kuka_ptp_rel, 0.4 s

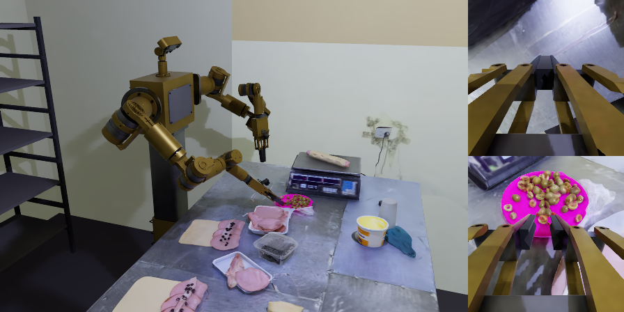R joints -45 77 25 -80 15 52 42, 532 21 27, 59 49 -64, 64 -77 0, 22. L joints 26 74 -39 -111 -65 124 -63, 378 254 142, 13 -7 -99, -48 -88 0, 0. Camera 932 -1743 914, -32 88 -34, 94 34 0

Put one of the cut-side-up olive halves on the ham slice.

R: PTP_REL {A1 0.33, A2 1.22, A3 0.30, A4 3.10, A5 0.30, A6 -1.75, A7 -0.97}
R: GRIP(21.0)
